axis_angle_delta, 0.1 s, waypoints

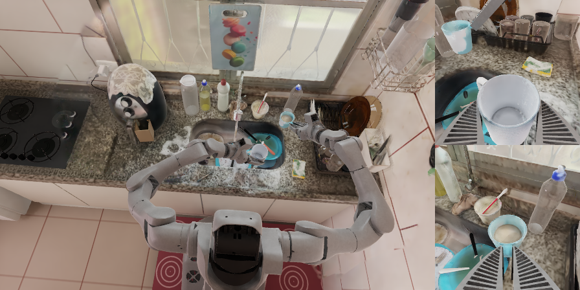R 650 -300 305, 67 31 -67, 43 -90 1, 14. L 494 -129 240, 28 -74 -61, -94 -35 0, 96. Camera -115 49 1420, 48 3 -88, 7 -100 1

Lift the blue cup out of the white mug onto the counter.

right position: 2.5 -6.7 -3.7; rotation: 0.03 0.01 -1.00 14.9; gripper: 0.0
left position: 0.0 -2.3 -0.1; rotation: 0.08 0.17 0.98 2.8; gripper: 9.0
